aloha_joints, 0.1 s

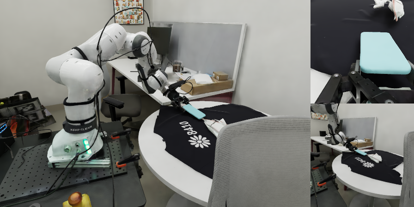R joints 38 63 2 -78 -67 101 -36, 623 236 41, 41 -81 -42, -90 -45 -2, 71. Camera 79 -732 576, 28 86 -41, 95 -31 0
[0.666, 1.096, 0.039, -1.365, -1.166, 1.759, -0.636, 0.80]

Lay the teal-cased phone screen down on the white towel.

[0.629, 0.985, 0.018, -1.458, -1.146, 1.724, -0.669, 0.68]
